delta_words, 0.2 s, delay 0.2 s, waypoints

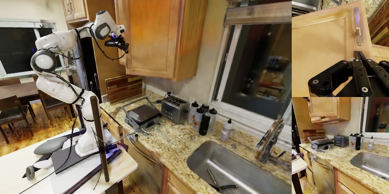R -161 153 1184, 36 77 52, -83 1 56, 0. Camera 1089, 0 44 90, 100 0 0

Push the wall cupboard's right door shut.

R right 31 up 2 away 75 tipaway 1 cw 2 tipleft 1
